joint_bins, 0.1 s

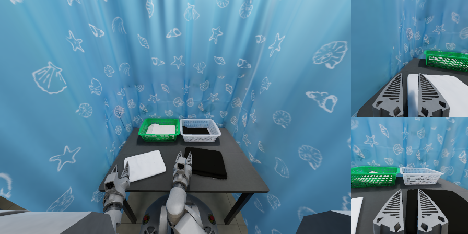R joints -90 -2 -42 -98 -4 -2 -53, 354 -43 87, 96 -20 -21, -19 -98 6, 52. L joints 118 10 2 -114 -13 -14 23, 271 356 78, 93 32 -20, 33 -94 3, 53. Base. Camera -117 24 656, 86 0 -50, 0 -100 0

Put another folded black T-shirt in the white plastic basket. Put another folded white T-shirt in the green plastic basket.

128 128 128 128 128 129 128 112 129 128 128 128 128 127 128 116 128 128 128
